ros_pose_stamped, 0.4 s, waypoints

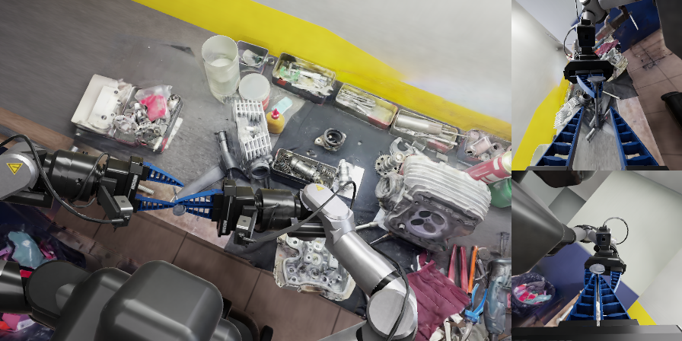R 253 63 272, -40 89 23, 73 15 67, 4. L 267 92 252, 28 -86 -43, -81 3 -58, 45. Camera 182 -132 1004, 26 11 -96, 41 -91 0
right_pose: {position: {x: 0.2527, y: 0.0630, z: 0.2721}, orientation: {x: -0.120, y: -0.607, z: -0.640, w: 0.455}}
right_gripper: {position: 0.0038}
left_pose: {position: {x: 0.2673, y: 0.0918, z: 0.2518}, orientation: {x: 0.471, y: -0.703, z: 0.513, w: 0.144}}
left_gripper: {position: 0.0454}

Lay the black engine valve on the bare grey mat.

right_pose: {position: {x: 0.2525, y: 0.0629, z: 0.2721}, orientation: {x: -0.120, y: -0.608, z: -0.640, w: 0.455}}
right_gripper: {position: 0.0000}
left_pose: {position: {x: 0.2663, y: 0.0914, z: 0.2516}, orientation: {x: 0.471, y: -0.703, z: 0.513, w: 0.144}}
left_gripper: {position: 0.0013}
